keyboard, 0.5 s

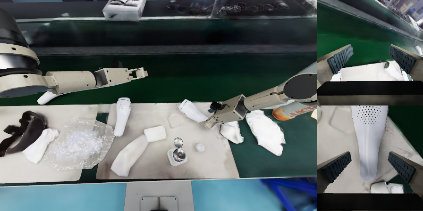R 216 477 178, -26 95 15, 64 6 77, 76. L -83 335 306, 43 63 65, 88 -45 -14, 74. Base. Head 0 63. Camera 527, 0 89 45, 100 0 0

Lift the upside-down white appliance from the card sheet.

R> a8 f23 w2 e1
